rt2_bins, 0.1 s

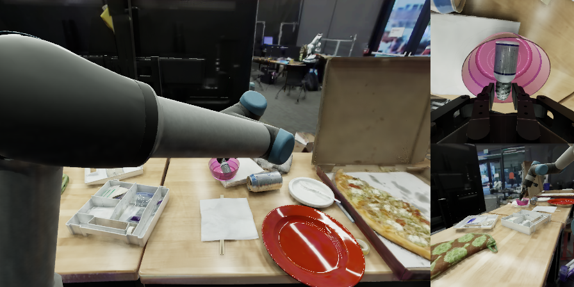R 668 -50 97, 29 36 -89, -77 64 1, 26. Camera 15 -242 518, 83 29 -47, 34 -94 3

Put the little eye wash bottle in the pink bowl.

0 127 127 143 122 134 123 155
